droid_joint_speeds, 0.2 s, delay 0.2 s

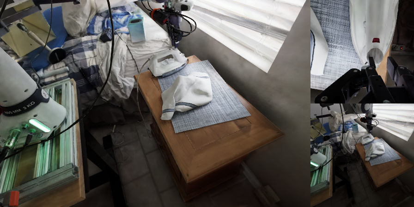R joints 20 44 -2 -94 0 138 18, 652 214 112, 1 -1 -100, -2 100 -1, 26. Camera 297 -491 531, 17 64 -75, 92 -38 -12

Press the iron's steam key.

[0.00, 0.04, 0.00, 0.00, 0.00, 0.04, 0.00, 0.70]
